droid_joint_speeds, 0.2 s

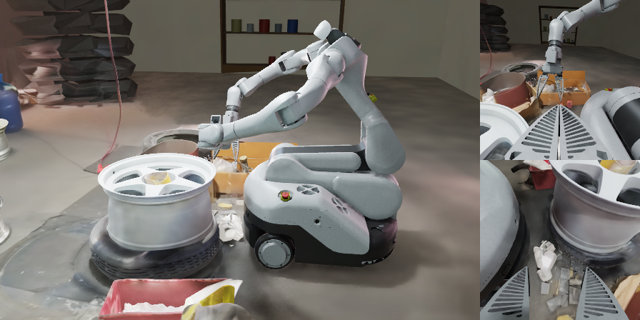R joints 16 -71 -94 -101 30 -14 47, 472 -181 357, 8 51 -86, 100 -7 5, 99. L joints 3 72 73 -98 -54 -9 -58, 429 55 510, -2 -92 -38, -100 0 3, 0. Camera 109 1775 1073, 14 -93 -34, -99 -15 0

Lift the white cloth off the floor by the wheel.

[-0.88, 0.34, 0.59, 0.61, -0.48, 0.05, 0.05, 0.16, 0.00, 0.00, 0.00, 0.00, 0.00, 0.00, 0.00, 1.00]
